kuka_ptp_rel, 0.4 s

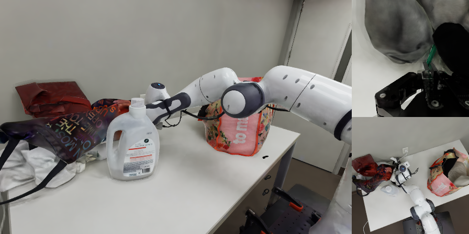R joints 10 73 0 -47 -10 148 43, 890 144 17, 46 0 -89, 40 89 21, 7. Camera 35 579 440, 74 -60 -32, -61 -79 7

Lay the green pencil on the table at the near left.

PTP_REL {A1 -1.85, A2 -17.44, A3 0.69, A4 -24.38, A5 -1.28, A6 6.84, A7 -5.30}
GRIP(0.2)
